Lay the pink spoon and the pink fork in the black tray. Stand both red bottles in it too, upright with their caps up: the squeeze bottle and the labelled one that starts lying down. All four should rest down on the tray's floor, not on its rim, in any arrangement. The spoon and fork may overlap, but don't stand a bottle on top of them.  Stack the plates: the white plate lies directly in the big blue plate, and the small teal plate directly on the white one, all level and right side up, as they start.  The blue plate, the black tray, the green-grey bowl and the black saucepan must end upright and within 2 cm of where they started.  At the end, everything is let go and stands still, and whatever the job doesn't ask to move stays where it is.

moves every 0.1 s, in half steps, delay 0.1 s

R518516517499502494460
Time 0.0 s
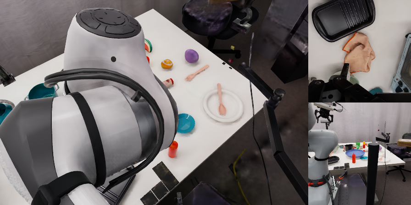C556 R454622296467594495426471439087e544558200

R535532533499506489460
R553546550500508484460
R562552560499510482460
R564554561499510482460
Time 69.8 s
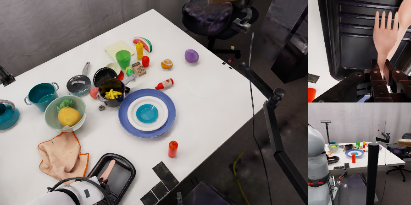C556 R450706297521588543409502541012e472577188

R478532480484500513490
R477528490488500511490
R476522498493498512490
R472514503496498512490
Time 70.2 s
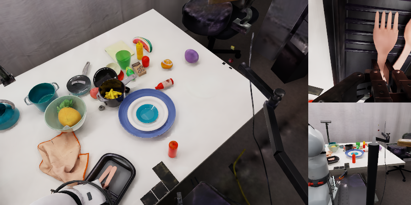C556 R451711294521590538409503542012e471575192

R471512505497496510490
R471512505497496510490
R472514506497496510490
R472510506498496509490
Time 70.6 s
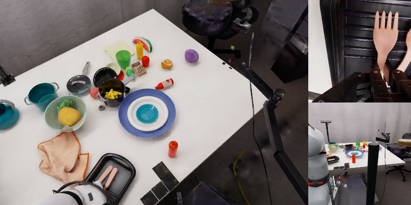C556 R450713294521590538409503542012e469576193

R474504507498496509490e493496518
R474498507500496510490
R475496508500496510490
R477496510500496510490
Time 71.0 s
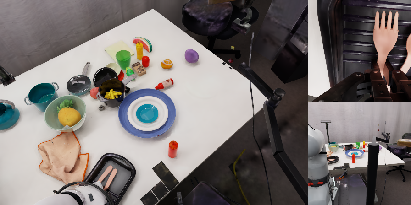C556 R450714294520591537410503543012e468576194

R477496510499496507490
R481496508498496506490
R485498503
R491498498
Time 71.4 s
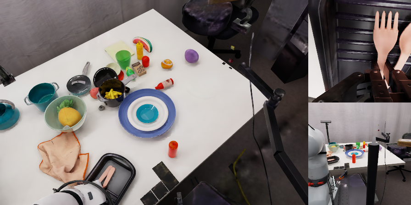C556 R447713295517591538409500541012e468576196

R495500496
R501500496
hold
hold
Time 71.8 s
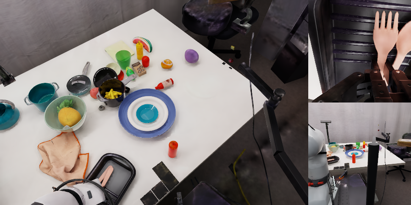C556 R446713295516592537409500541012e468575196

R506500499
R504500501
R504500501
R504500501
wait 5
R500498500502500501514
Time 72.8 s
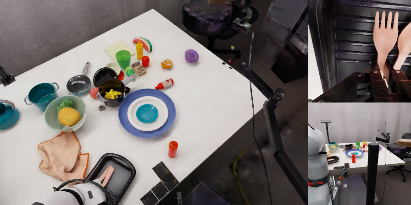C556 R447713295516592537409500541012e469575197

R500498500502500501510
R498484496500500500510
R496470492
R499452502511502499500
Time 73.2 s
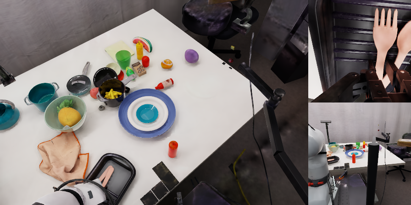C556 R446711296515591538409498540022e470575194

R504442508518506497500
R515452535525508494500
R524460563530510491500
R531470586529512490540
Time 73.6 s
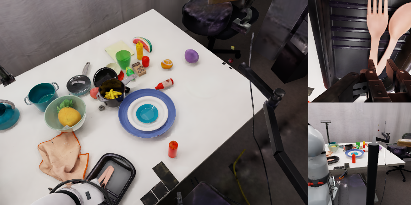C556 R447706298515588544409495541022e471576190

R531472602529512490540
R528476609525512492539
R522482610519510492531
R519486607515510494522
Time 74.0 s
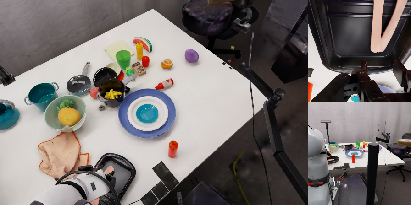C556 R454702313522582553411494546055e464582191

R517488603511508493514
R519490602508506493506
R517492601507504495500
R520494600505504494500
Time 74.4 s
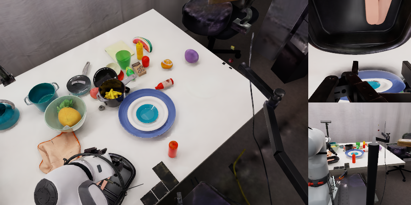C556 R459700327525580555414493550065e458585201

R521494599502504494500
R524496598502504494500
R524496598499504494500
R525498597499504494500
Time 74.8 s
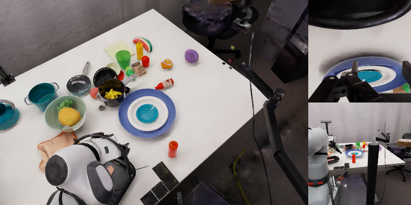C556 R464699339528579554415494553065e455586211

R526500595499504494500
R528500594498504496500
R529502592498504496500
R532504592497504495500
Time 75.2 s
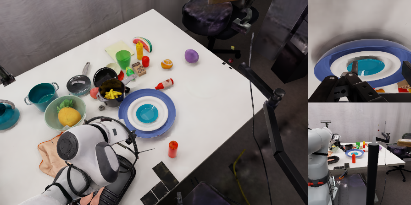C556 R471698354530579553417494556065e453586225

R532506592497504495500
R533508590497504495500
R534510589497504495500
R535512587496504492500
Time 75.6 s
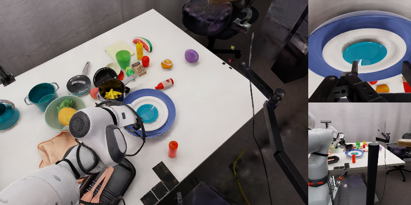C556 R477697365531579552419494558065e453587235

R537514586496504492500
R538516584496504492500
R541518584496504492500
R542520582496504492500
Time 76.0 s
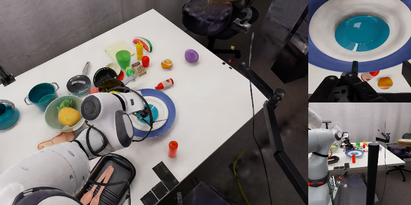C556 R485696379534578553421493561065e455591247

R542520582497504490500
R542520582497506488500
R540520581497506488500
R524524557496504489500
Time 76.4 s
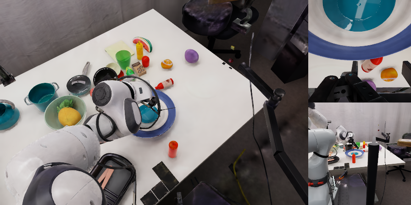C556 R493694391538576554423494563065e456595256

R520526552496504489500
R518526548496504489500
R518526545496504489500
R512526533495504491500
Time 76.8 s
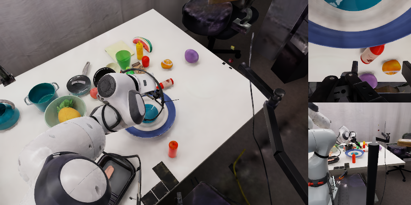C556 R497694399540574554423495564065e456600261

R512526530495504491500
R508526525495504491500
R508524522496504492500
R508524519496506492500
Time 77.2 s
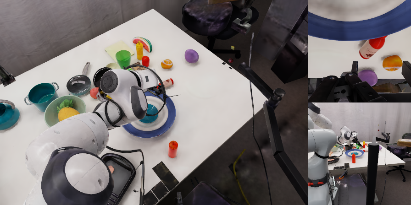C556 R499694403542572555423496564065e456603264

R508524516496506492500
R508524516496506492500
R508522516496506492500
R508522516496506492500
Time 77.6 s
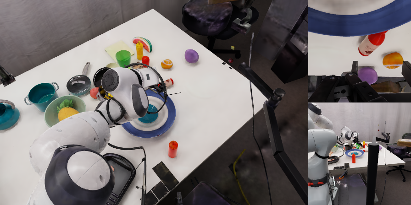C556 R501694405543571555424496565065e457605266

R505522509495506493500
R502524504495506493500
R500524500495506493500
R497524498494504495500
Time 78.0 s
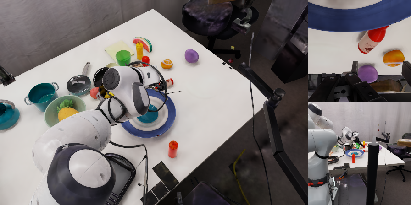C556 R502694407544570556424496565065e457606267

R497524498494504495500
R497524495494504495500
R497520498495504496500
R498514499
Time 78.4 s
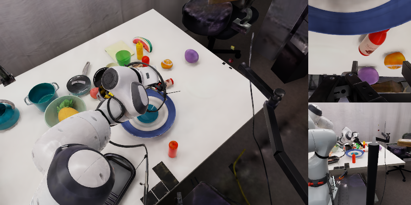C556 R501696406546571553425499566065e456608267

R500508500
hold
hold
hold
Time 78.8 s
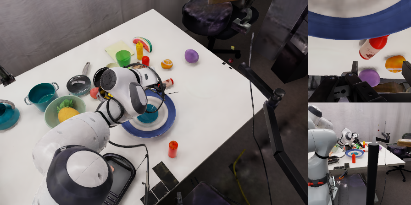C556 R501697407547571553425500567065e456609267

hold
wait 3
R507520508
R516538518500496500500
R526558528
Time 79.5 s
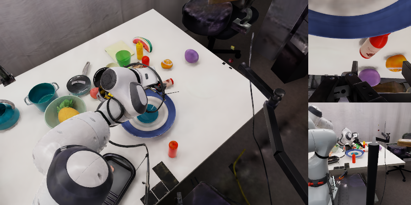C556 R503699407547571552426500567065e457610270

R531568538500492500500
R532562543503490500500
R526554544504490498500
R518542538504490498500
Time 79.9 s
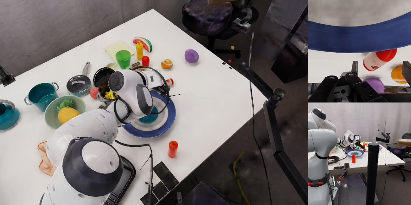C556 R508707410546572552426500567065e459614274

R511532534502492497500
R505526529501492498500
R504524527501492498500
R502520520501492498500
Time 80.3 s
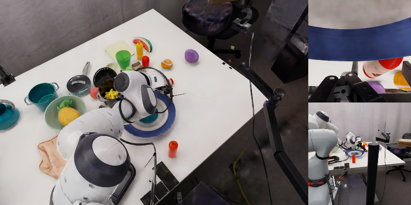C556 R509711414546572552425500566065e462617278

R502514514501494498500
R500512510501494498500
R498510509501494498500
R499510507501494498460
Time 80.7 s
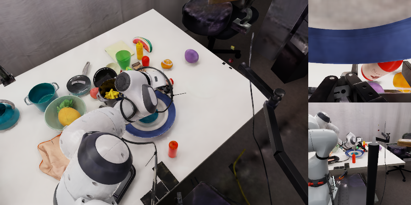C556 R510711415546571553425500566065e462619279

R501510506501494498460
R501510506501494498460
R501506506503496500460
R499502504502498501460
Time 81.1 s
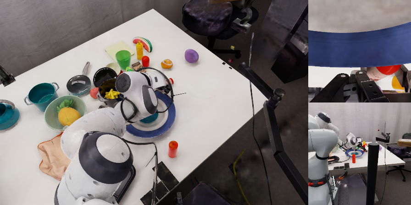C556 R510713415546571554424501565035e463619279

R499500502502498501465
R497500500499500502469
R498500499499500502469
R498486499499500502469
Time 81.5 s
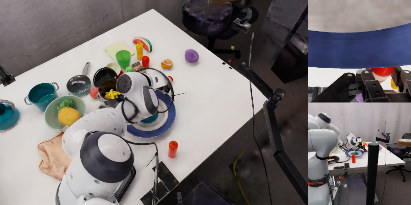C556 R510713416545571554423500564031e463619280

R500472497
R500452497
R501436496
R501422493
